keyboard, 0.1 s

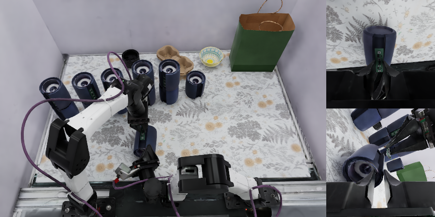R -87 863 366, -33 -3 94, 46 -88 13, 18. L -104 826 436, 10 99 12, 99 -10 1, 16. Camera 952, -2 84 54, 100 3 0

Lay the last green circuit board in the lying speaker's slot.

R> x18 L> x16
